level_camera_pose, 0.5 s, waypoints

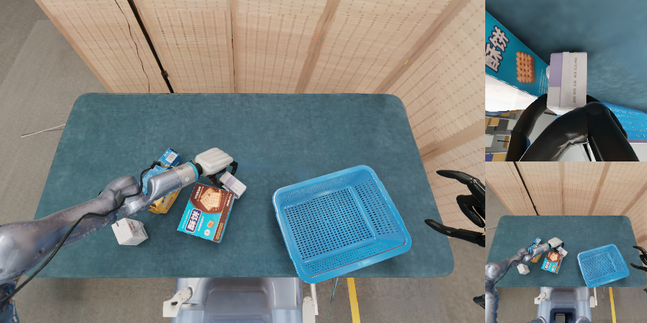R 378 398 85, -65 60 46, -14 -69 71, 100, tips -26 71 136, -32 156 134, -34 78 85, -46 79 69, -62 78 62. L -50 672 212, 45 77 -46, 68 4 73, 39, tips 21 94 116, 39 128 134, 37 79 83, 48 81 66, 63 82 57. Camera 733, 1 92 38, 100 -1 0
R594600271435560546486431571100t500500500i500500500m500500500r500500500l500500500 L488668303545577454568504573039t500500500i500500500m500500500r500500500l500500500

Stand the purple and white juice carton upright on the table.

L485656308511599489573500568000
